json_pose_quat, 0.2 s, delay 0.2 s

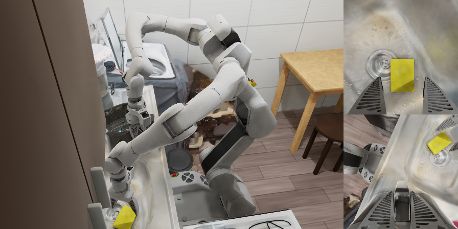R 382 25 112, -1 0 -100, 93 38 -1, 43. L 495 295 -61, 0 0 -100, -86 52 0, 108. Base. Head 0 41. Camera 440 1064 1102, -16 -76 -63, -98 20 0
{"right": {"position": [0.382, 0.025, 0.112], "rotation": [0.007, -0.558, -0.830, 0.003], "gripper": 0.043}, "left": {"position": [0.495, 0.295, -0.061], "rotation": [0.000, -0.492, 0.870, 0.001], "gripper": 0.108}, "base": [0.000, 0.000, 0.000], "head": [-0.001, 0.718]}

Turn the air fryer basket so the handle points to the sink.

{"right": {"position": [0.402, 0.031, 0.113], "rotation": [0.000, -0.614, -0.789, 0.000], "gripper": 0.000}, "left": {"position": [0.496, 0.295, -0.061], "rotation": [0.000, -0.492, 0.871, 0.001], "gripper": 0.110}, "head": [0.000, 0.715]}
